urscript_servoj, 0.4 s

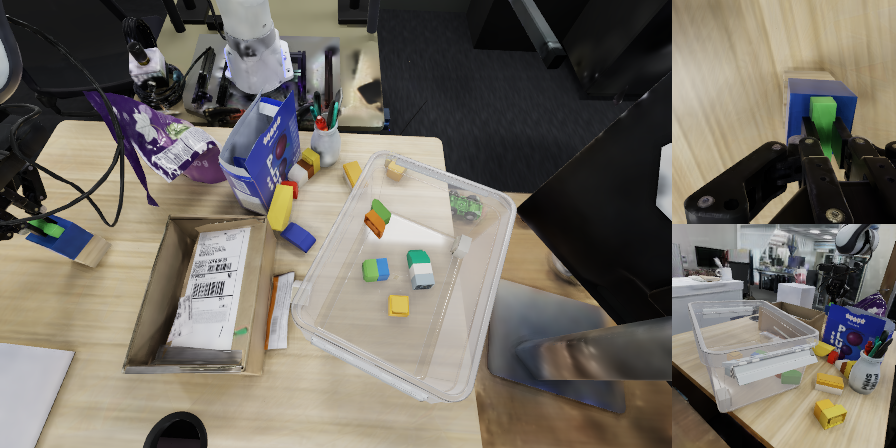R joints -9 16 -18 -117 7 132 78, 529 -260 118, 0 0 -100, 95 -30 0, 16. Camera 753 194 554, -46 1 -89, 1 100 1
servoj([-0.1610, 0.2715, -0.3071, -2.0408, 0.1268, 2.3049, 1.3560])
rq_move(208)

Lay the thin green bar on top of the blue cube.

servoj([-0.1610, 0.2715, -0.3071, -2.0406, 0.1268, 2.3032, 1.3560])
rq_move(122)
